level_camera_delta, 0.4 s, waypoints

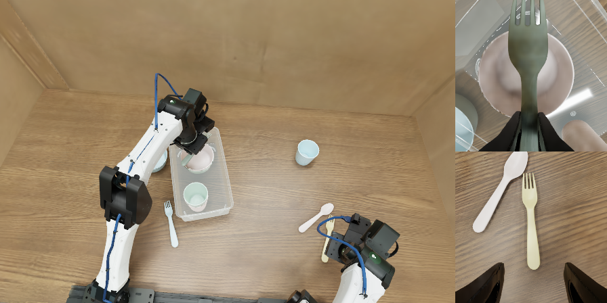R 343 806 140, 15 93 33, 92 -1 -39, 50. L -94 794 443, 9 99 9, 83 -3 -56, 14. Camera 924, 2 88 48, 100 -2 0

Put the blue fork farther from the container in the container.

R500525504499495502501 L503492505505500501486
